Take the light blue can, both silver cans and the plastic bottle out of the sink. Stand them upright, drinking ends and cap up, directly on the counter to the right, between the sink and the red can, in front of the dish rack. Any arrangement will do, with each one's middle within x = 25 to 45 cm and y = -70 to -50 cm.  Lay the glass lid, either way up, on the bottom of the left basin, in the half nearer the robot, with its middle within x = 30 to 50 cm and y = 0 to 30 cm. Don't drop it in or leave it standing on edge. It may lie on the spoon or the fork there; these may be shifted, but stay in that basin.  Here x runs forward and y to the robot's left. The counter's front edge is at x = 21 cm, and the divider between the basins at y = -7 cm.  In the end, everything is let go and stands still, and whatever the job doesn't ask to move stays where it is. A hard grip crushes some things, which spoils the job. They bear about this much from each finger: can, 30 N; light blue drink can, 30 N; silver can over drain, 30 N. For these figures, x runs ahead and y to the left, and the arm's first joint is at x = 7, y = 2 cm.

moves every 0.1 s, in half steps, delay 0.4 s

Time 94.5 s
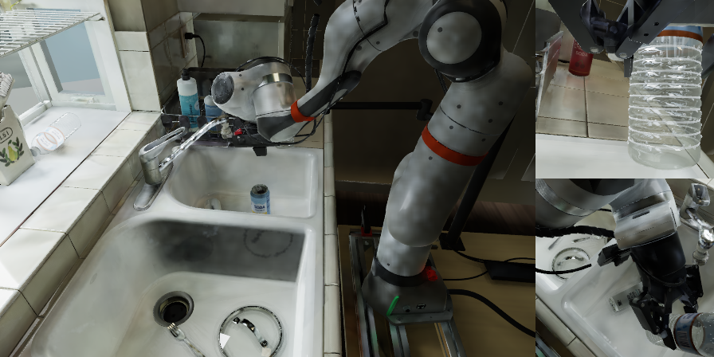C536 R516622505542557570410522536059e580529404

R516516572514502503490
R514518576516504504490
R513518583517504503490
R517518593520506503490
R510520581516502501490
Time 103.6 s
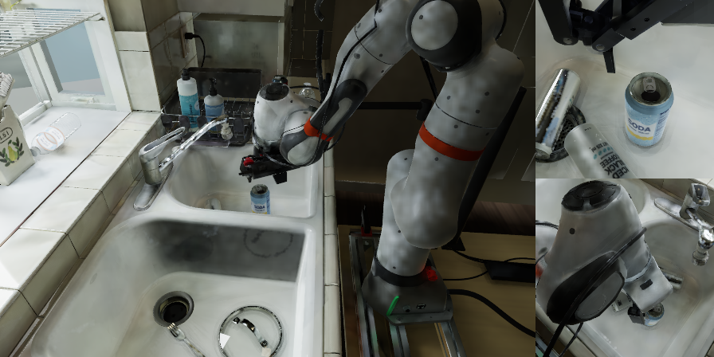C536 R498661480490595528407501464088e582530413

R489504528
R490504527
R490504524
R493504516
R494504508
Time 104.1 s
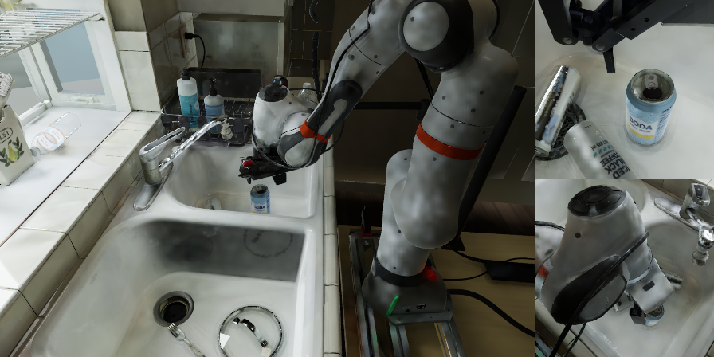C536 R497663481491596528407501463088e579530413

hold
hold
R503498497
R503496497
R503496497
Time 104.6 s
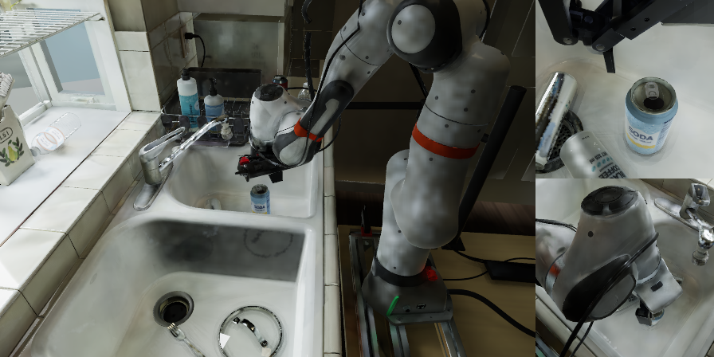C536 R496663484492595529406503465088e575530414

R503496497
R501496496
R501496496
R501496496
R501496496
R503498494
R504498496
R504500496
R506502494
R506502497
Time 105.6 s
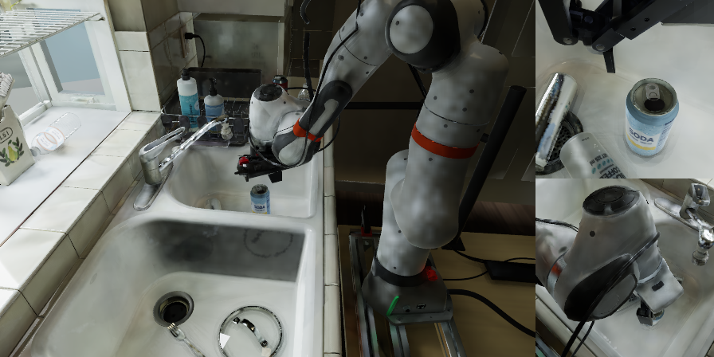C536 R495663484492595529406502465088e575530414

R506502497
hold
hold
hold
hold
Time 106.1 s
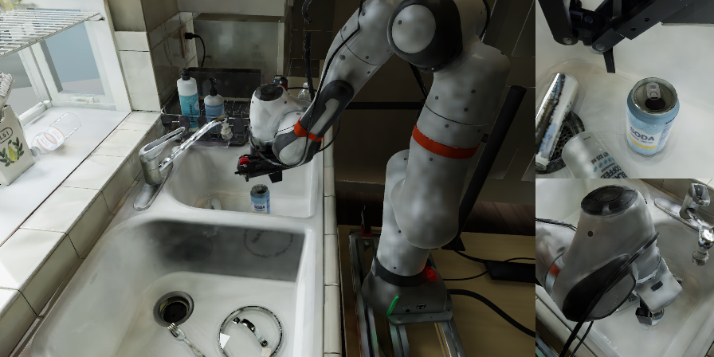C536 R496663484491595529406502465088e575530414

R500526503
R499554504500498497500
R496580507
R493600513501496499500
R490602518
R490596524503496497500
R490588527
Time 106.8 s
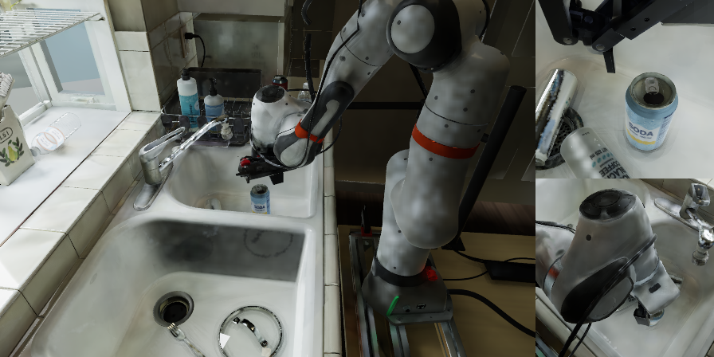C536 R497666483491596528406501465088e572531414

R487580527
R485566524504496499500
R483554525504496499500
R483540523504496499500
R482528521
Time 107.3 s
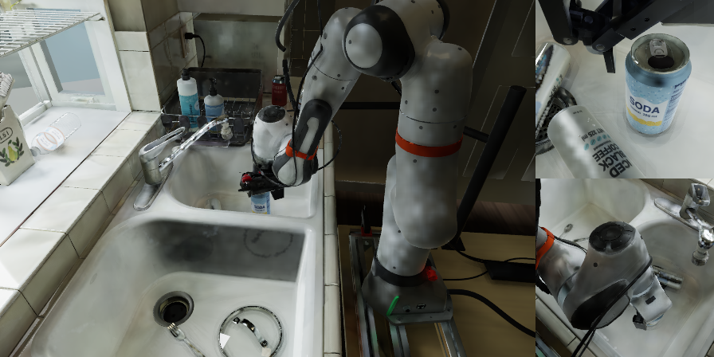C536 R497681483491596527406501465088e557534416

R482520518
R482516516
R483514514
R486514514
R486514514503496500477
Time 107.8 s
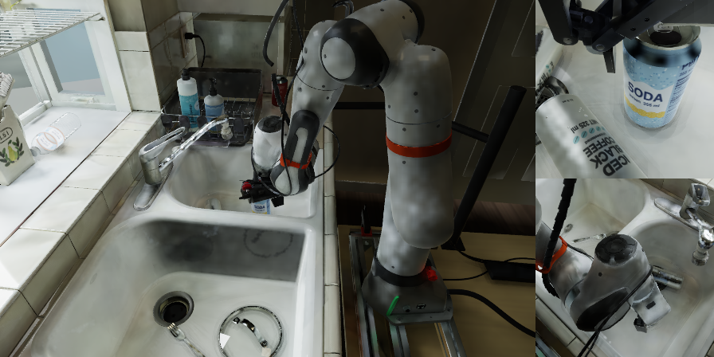C536 R497686485492596527406502465088e549537418

R487514513503498500477
R492510509501498499480
R494506506501500499491
hold
R503502497
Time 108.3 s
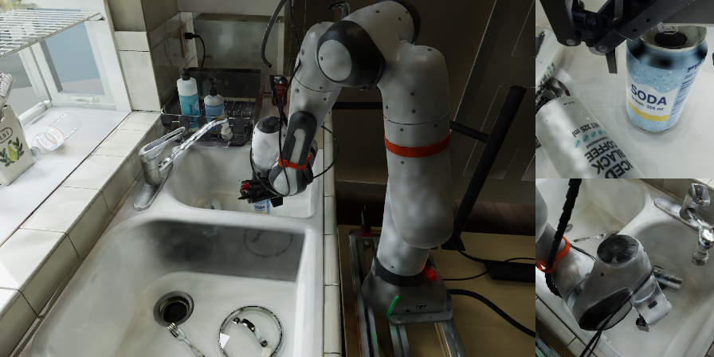C536 R496687486491596528407502464079e548538418

R504502496
R506502494
R506502494
R506502494
R506502494
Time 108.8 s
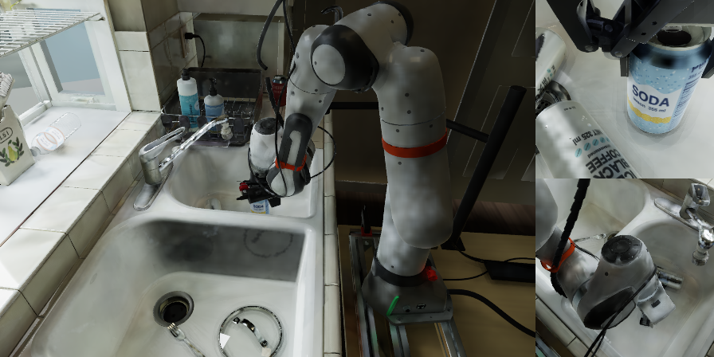C536 R494688487491595529407502463065e546539418

R508484494
R511464491
R520426489
R523388483
R524364479
R524356473496500507500
R521390470494500508500
R518426470494500508500
R514460475494500506500
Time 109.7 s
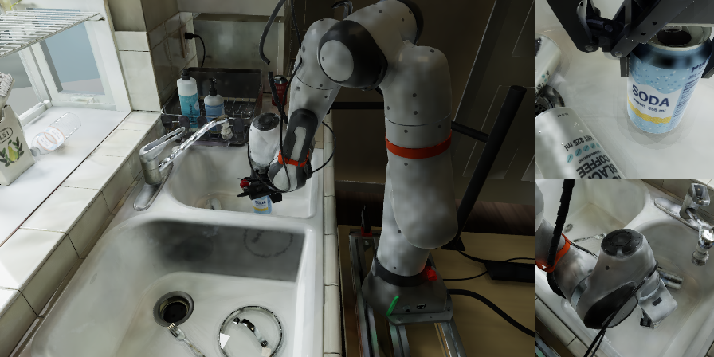C536 R496682488494595531407506463065e551537416

R511480480
R510486487
R507486490
R506484492
R503486494
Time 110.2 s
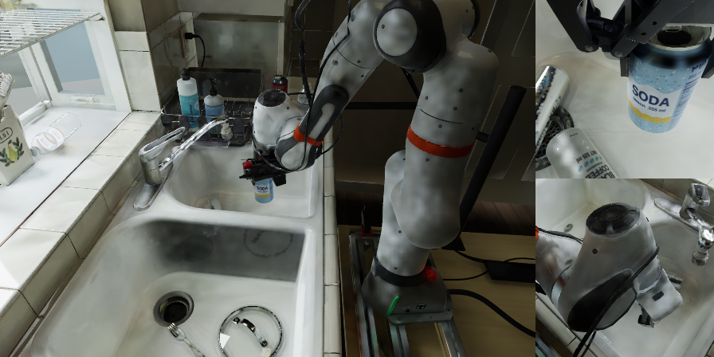C536 R498668486492595529407503464065e571531415

R501490496
R501496499
hold
hold
R499504501
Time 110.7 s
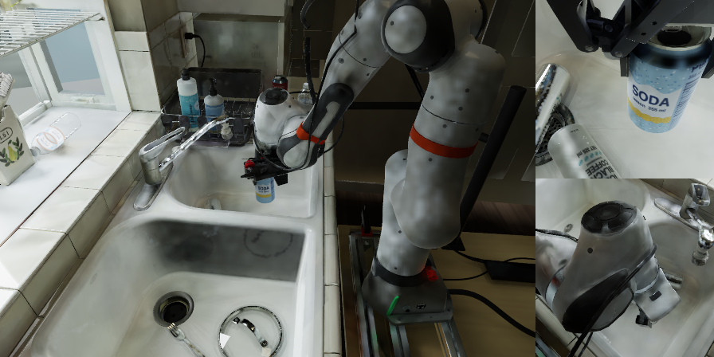C536 R499666485491596528407503463065e574530415

R497502503
R499502504
R499502504
R499502504
R499502504
R499502504
R500472514497504500500
R500444523492508500500
R499406550477514503500
R496376566465516507500
R496362586455518509500
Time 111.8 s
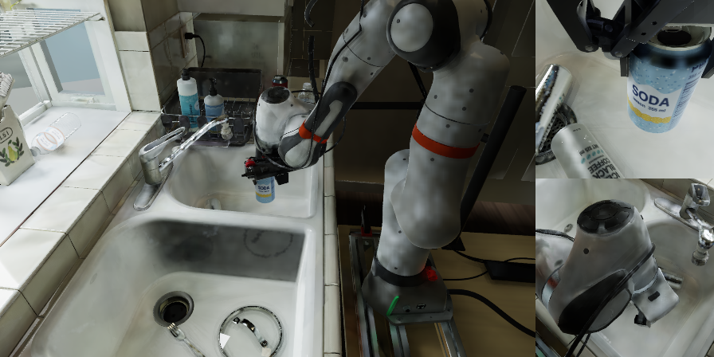C536 R499666484491596528407502463065e577530415

R496360595451518510500
R496368603455522506500
R495374610462526502500
R495386624476534490500
R493396634487538482500
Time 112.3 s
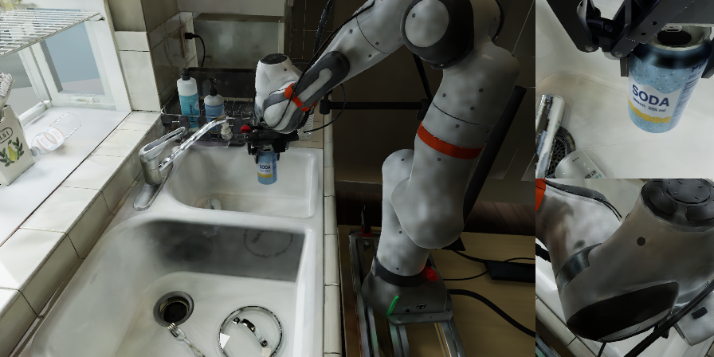C536 R502648497493599509403496476065e580530416

R489420630499534476500
R489444624506530472500
R492462619508526472500
R495478593508520477500
R496484595514520480500
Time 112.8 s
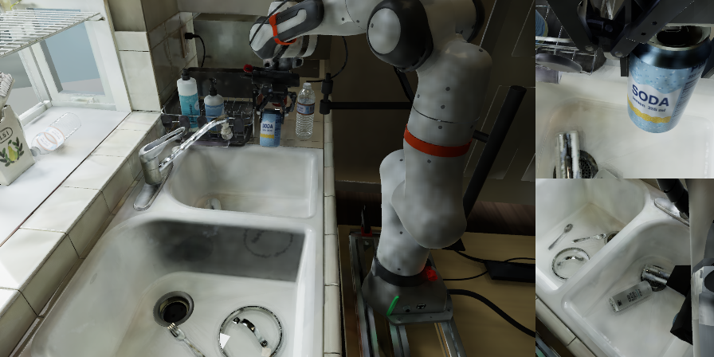C536 R504624515492599490400492501065e566533418

R493488598517520483500
R493484606520522483500
R493488586516518487500
R497498591517518489500
R502508595520520491500
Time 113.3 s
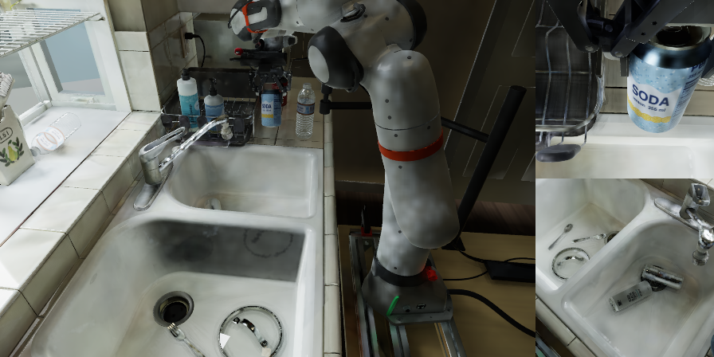C536 R504619530504600497401504512065e546540421

R505512606524522493500
R512520613527526496500
R519528615528528500500
R523534610525530503500
R529546605523530506500
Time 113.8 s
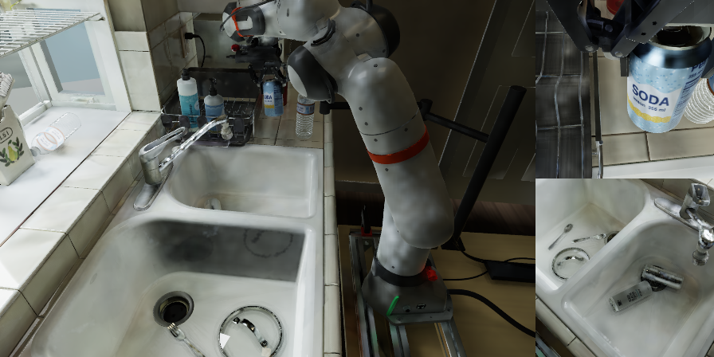C536 R506617544513599507404511525065e538546426

R530552598521530507500
R521550583520526508500
R513554566514522508500
R503554551511516508500
R499552541509514508500
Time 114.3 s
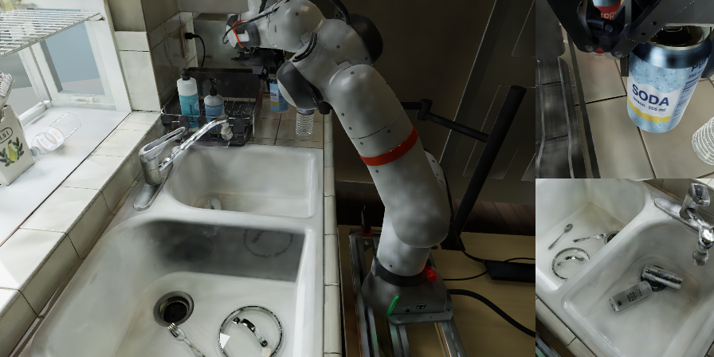C536 R513622562518596519411508544065e532554432

R497538534507510507500
R496536527506506508500
R494532523504504507500
R494532520504502507500
R496530518504502507500
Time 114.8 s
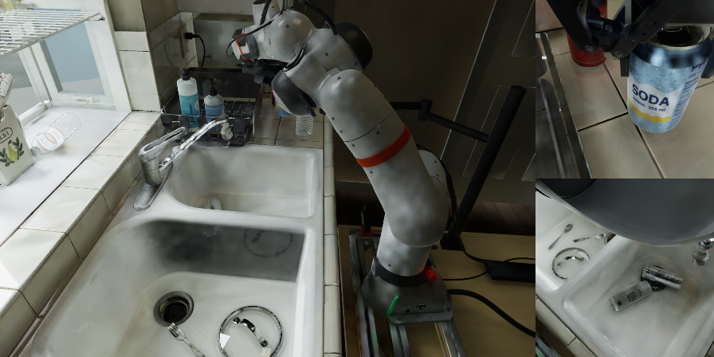C536 R516630568519595523415505553065e530558436

R494530517503502508500
R496532516503502508500
R496532516503500508500
R497530517503500508500
R496526516503500508500
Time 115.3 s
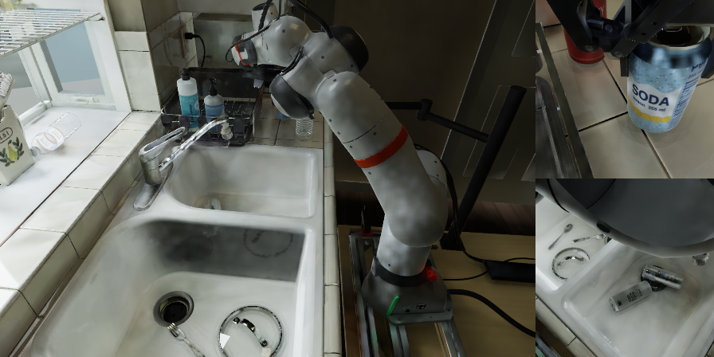C536 R516633569520595523416505555065e529560437

R496520516503500508500
R496516516504500507500
R496514516503500508500
R497514514503500508500
R500514511501500507500
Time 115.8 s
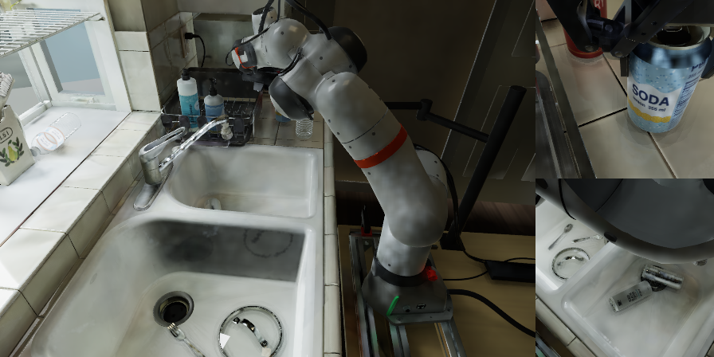C536 R516636569520595523416504555065e529561437

R501508507
R500504503
hold
R496502499
R497502497
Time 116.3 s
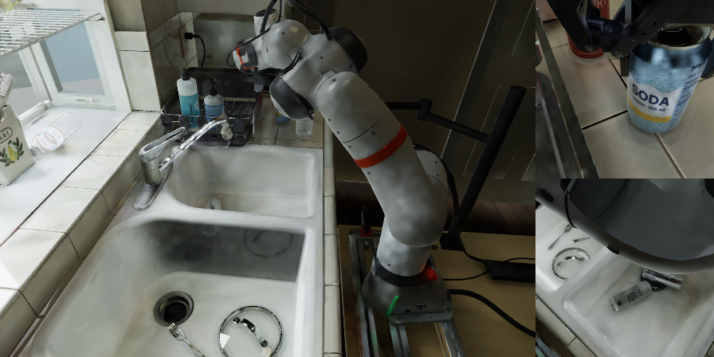C536 R516638571518595524417501555065e529561438

R497502497
R497502497
R497502497
R497502497
R497500497
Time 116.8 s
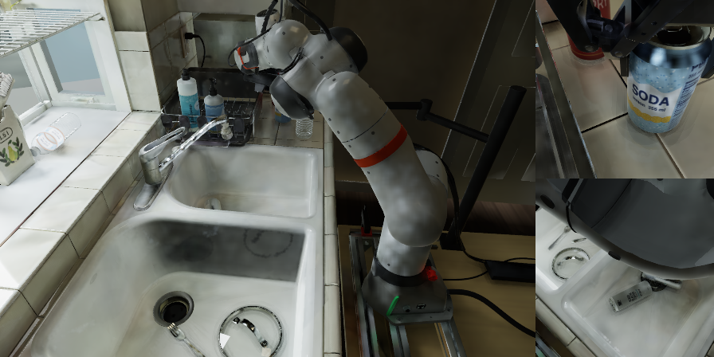C536 R516638572517595525416501555065e529561438

R497500497
R497500497500500500523
R497500497500500500523
R500500497500502500520
R506494500501502499510
R510492501
R508492503
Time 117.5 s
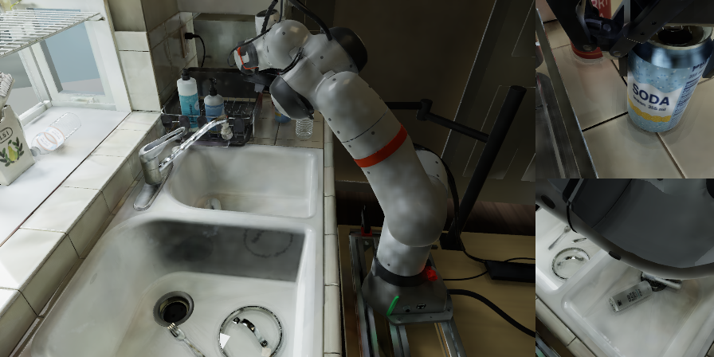C536 R515639571516596524416501554077e529561438

R508492503
R507492501
R503494500
hold
hold
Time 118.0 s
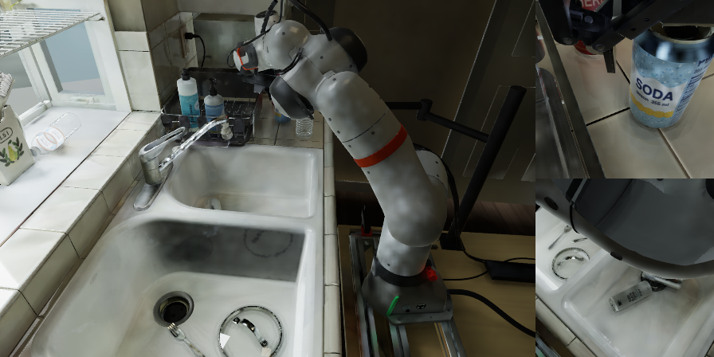C536 R515639571516596524416501555088e529561438

R497498497
R493470490
R491440483
R484408473501498499500
R480386460501496501500
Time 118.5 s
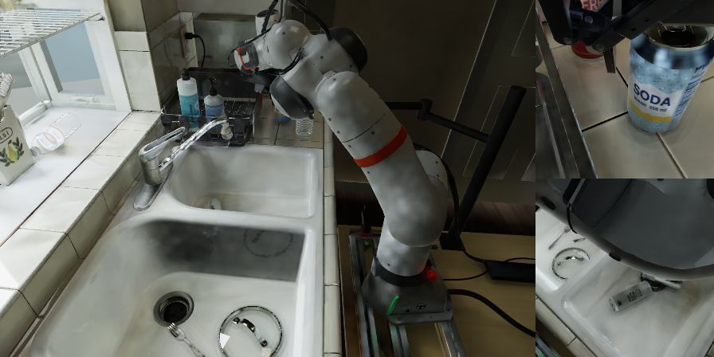C536 R515638571517596524417500555088e529560438

R467388442513490499500
R459400425524484496500
R455434407530480493500
R452468395533476493500
R467498414523480494500
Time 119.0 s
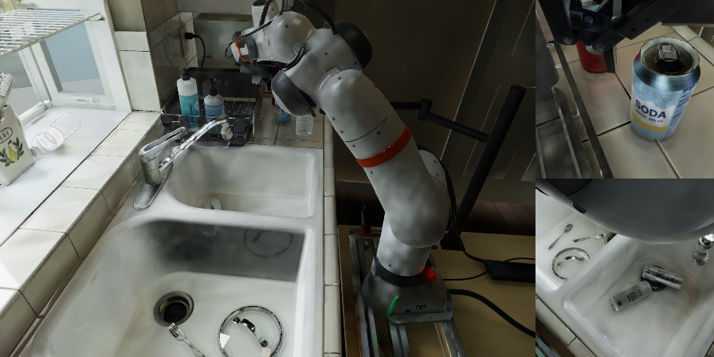C536 R512623569517594530415498553088e531555431

R477514415521480496500
R486516418520478497500
R491510432518480499500
R488514424514476500491
R488518421510474501491
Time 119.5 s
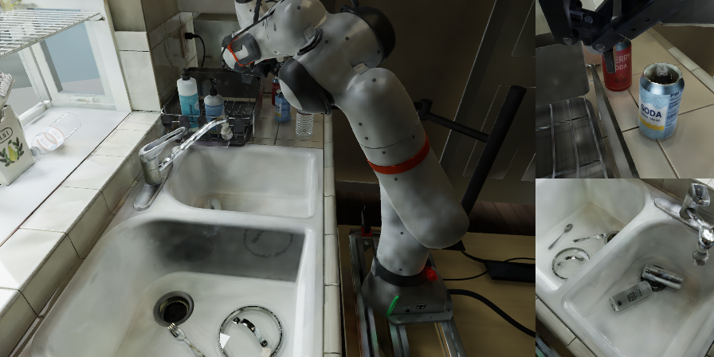C536 R504613555518586547410495543088e534545412

R490518417510474501494
R493524414506472503500
R494526415501468504500
R496526417500468506500
R496516442500474506500
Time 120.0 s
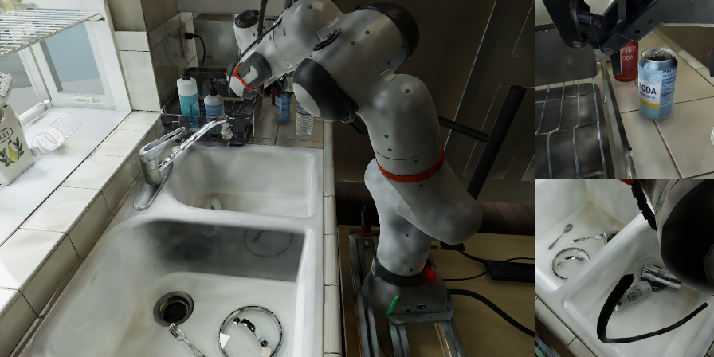C536 R502618539512581558405492530079e540540396

R496518445497474508500
R494518443493474510500
R493520436492472511500
R491510452494476511500
R489514452494476511500
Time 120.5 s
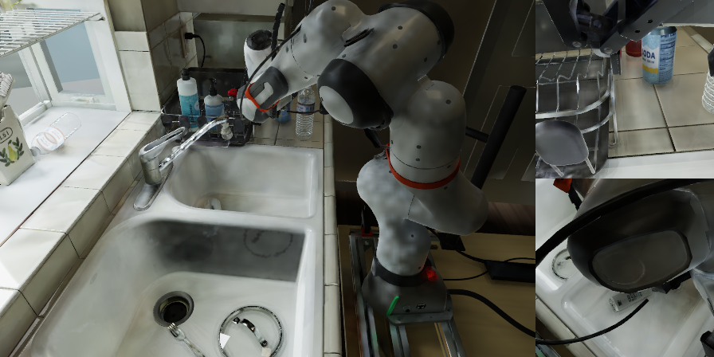C536 R501626522502582557402492516079e548537386

R487518451493476513500
R484524442490474516500
R487512459493478513500
R483514460493478513500
R477518460492478514500
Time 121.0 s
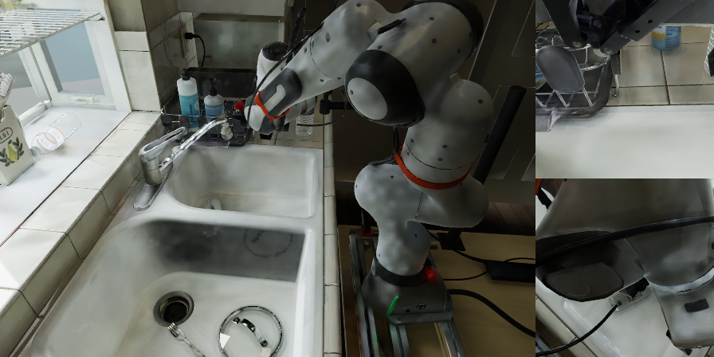C536 R501634509491586550401488503079e557534383

R473524453489476517500
R474514469492480514500
R467518473492482514500
R459522476490482516500
R450528470486482517500
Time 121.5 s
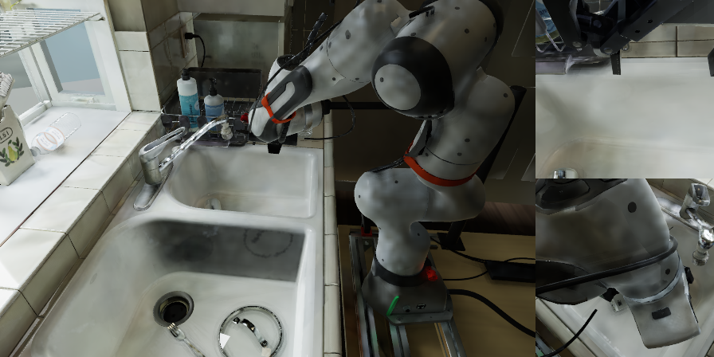C536 R500642497481590539402482493079e564532384

R456516485492486514500
R449520492492486514500
R441522494490488516500
R429530492486486517500
R434516504490490516500
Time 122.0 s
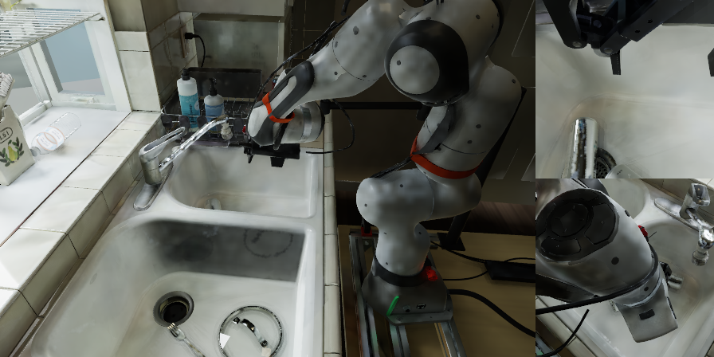C536 R496653485471593524405475485079e568530392

R424518514490492516500
R415520520490494516500
R405528519489492517500
R417518524493494516500
R414522527493496516500
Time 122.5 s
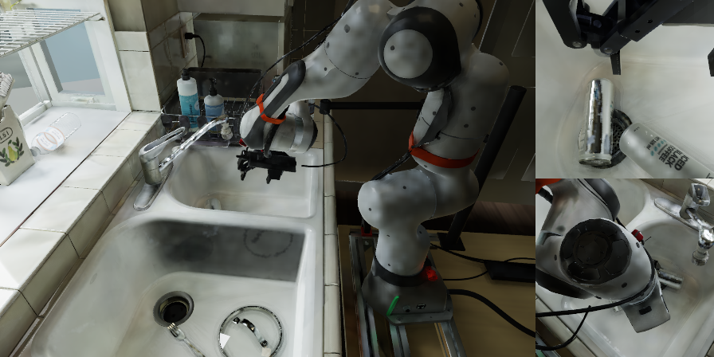C536 R490662477467594512407470481079e566530401

R412522531496498516500
R412520531496498516500
R418516534497498514500
R427510540500498514500
R436504544501500513500
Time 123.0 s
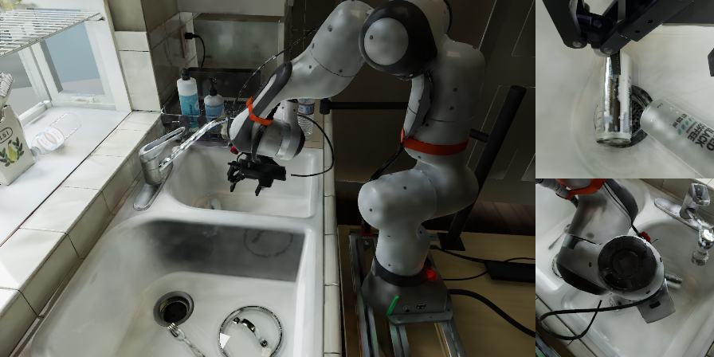C536 R480673473463593500409464481079e561533416

R444498545504500513500
R449492545506500511500
R452488545507500510500
R455486545507500510500
R455484545507500510500
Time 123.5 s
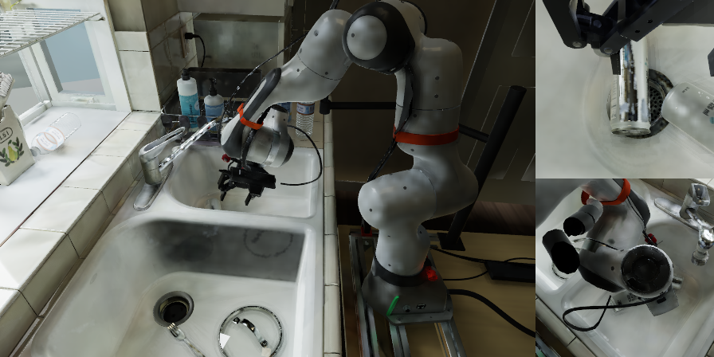C536 R473680472461592494410460481079e557537427

R458484545509498508500
R461480545509500508500
R465476547511500508500
R468472547511500508500
R470470547510500507500
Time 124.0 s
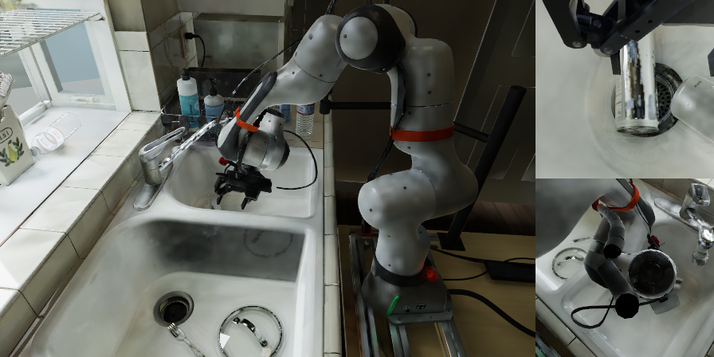C536 R470683471460591493411459482079e556540432

R472468545510500507500
R472468545510500507500
R476472541507502507500
R486482528504500504500
R497492517
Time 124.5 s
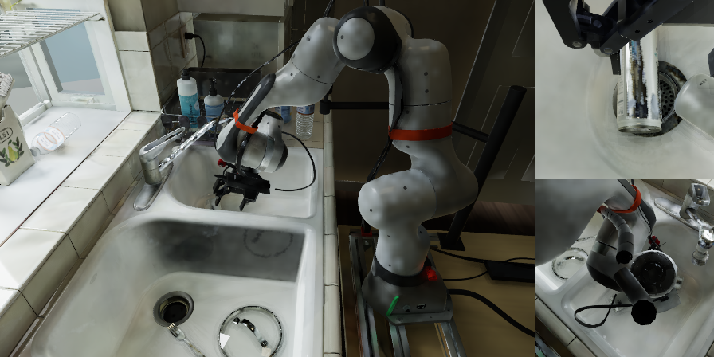C536 R468684472459591493411459481079e555541434

R504500507
R507502501
R506504497
R504502496
R503502494
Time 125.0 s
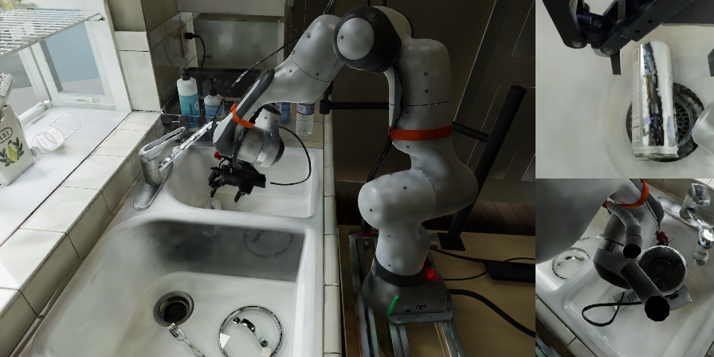C536 R465680477456590496412457480079e555541434

R503502494
R503500494
R501500496
R501500496
R501498496
R501498496
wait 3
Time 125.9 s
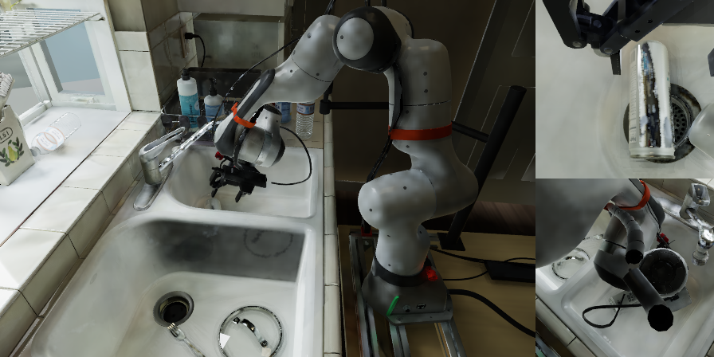C536 R465681478457590496412457480079e555541435

hold
R489522500
R477544500
R466566503
R452582509
R446584514
R448582519
R451574521503504503500
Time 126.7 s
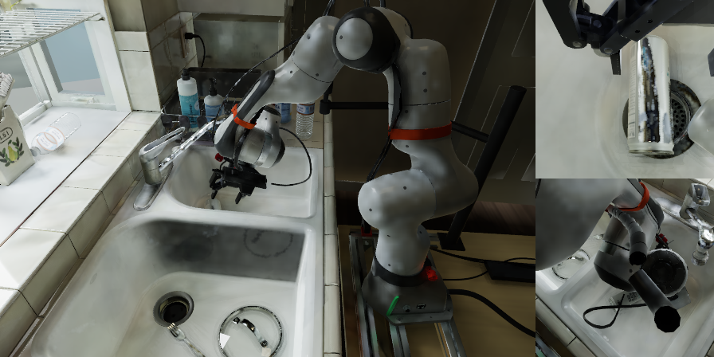C536 R465683476457590494412457478079e554543437

R452568523504504501500
R459556521504506501500
R465548521504506501500
R470536518504506501500
R476526518506504500500
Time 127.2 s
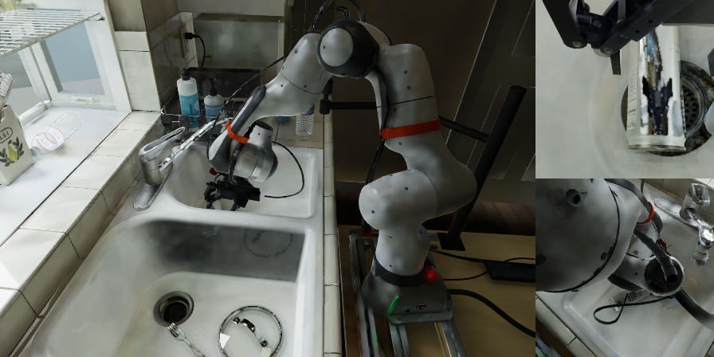C536 R459695476457590493413457478079e549552446

R482518518506504500500
R486514517506504500500
R487510516506504500500
R489510514506504500500
R489510514506504500475
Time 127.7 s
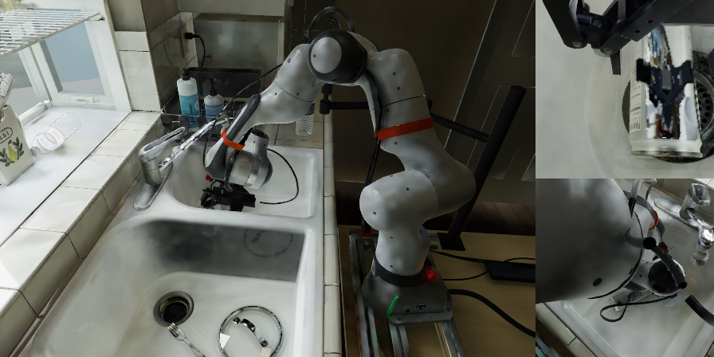C536 R456700476457590493413456478079e546557450

R490510510506504500475
R493510507503504500478
R496506504501502499488
hold
hold
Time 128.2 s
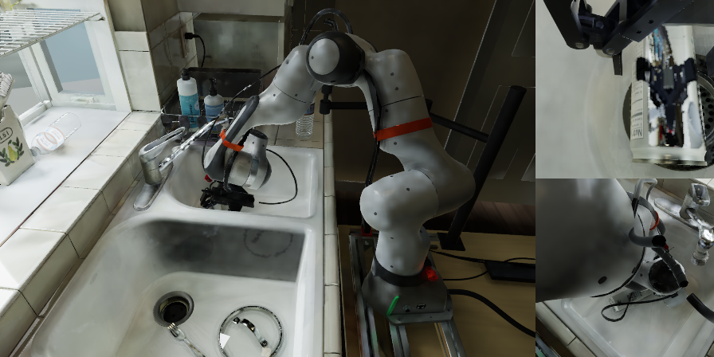C536 R455701478456590495413456478066e545558450

hold
R503498497
R503498497
R503498497
R503498497
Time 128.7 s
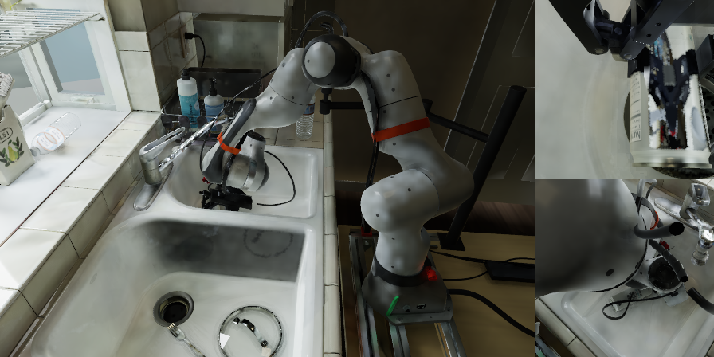C536 R454702479457590497412457479054e544558450

R503498497
R510486496
R517474494
R528452494
R540432491
R551412489
R558400484
R562398480
R565402477
R554428477e554436440
R542452477
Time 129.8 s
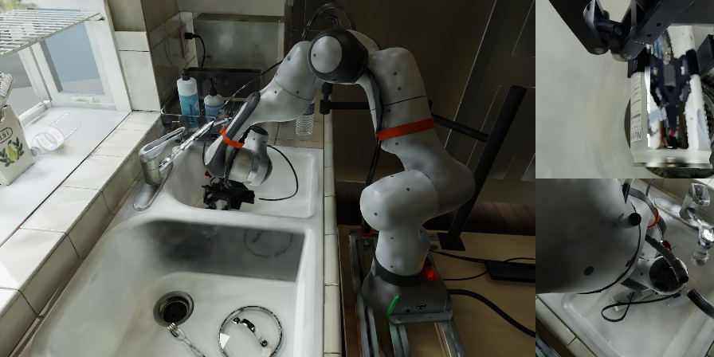C536 R457696480456590497412456479054e547554448

R531476480
R524490482
R518494484
R516492487
R513490493
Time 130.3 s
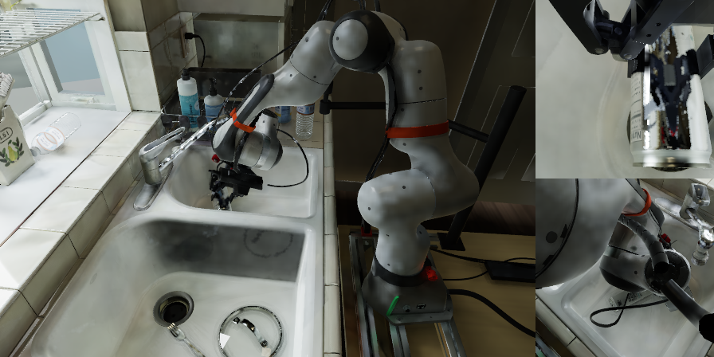C536 R463683479456590497413456479054e555544440

R510490496
R506492497
R501496499
hold
hold
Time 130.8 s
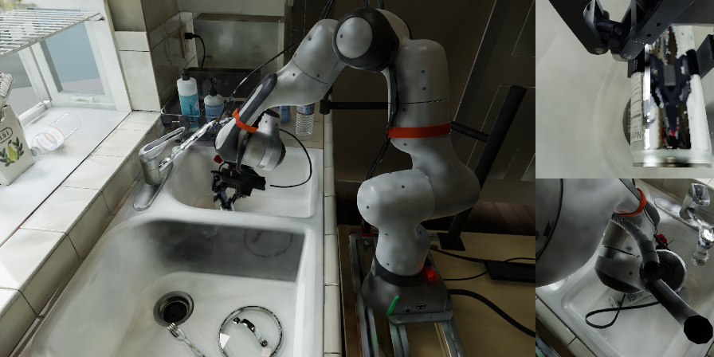C536 R465683477457590496412457479054e556543439

R497504500
R497504500
R497504500
R497502500
R499502501
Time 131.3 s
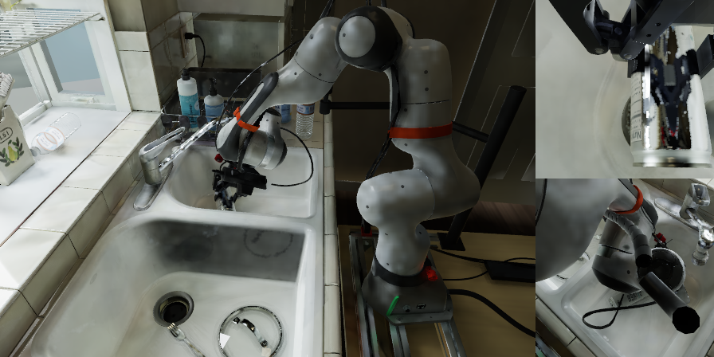C536 R466682477457590496412457479054e557542437

R497502500
R497502500
R507484504504494496500
R517464506507486490500
R545440514517478483500
R568420522524472479500
R591408525531470474500
R609404524534468472500
R615408524535468470500
R616414522537468469500
R608420522537468469500
